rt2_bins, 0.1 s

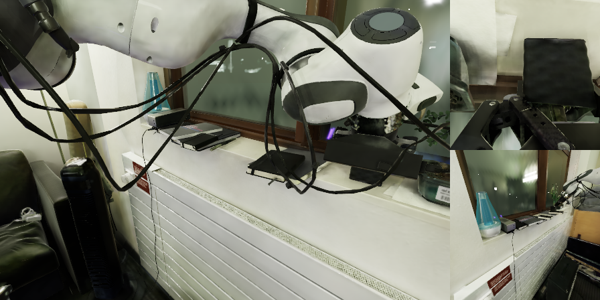R 779 -384 47, 67 8 -74, -11 99 1, 65. Camera 191 -484 264, 69 63 -35, 67 -74 -2

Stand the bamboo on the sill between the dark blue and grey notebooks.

0 126 129 137 128 128 128 182
